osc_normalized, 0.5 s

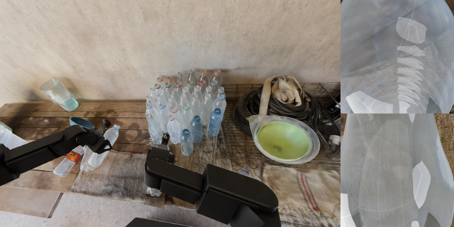R 398 -46 121, 17 18 -97, -10 -97 -20, 55. L 469 240 124, 21 -11 -97, -51 -86 -1, 55. Camera 220 -184 704, 61 17 -78, 12 -99 -13

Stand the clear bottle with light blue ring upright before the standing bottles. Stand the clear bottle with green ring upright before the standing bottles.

[0.044, -0.252, 0.137, -0.081, -0.347, -0.077, 0.05, -0.038, -0.345, 0.051, -0.158, -0.252, -0.014, 0.03]
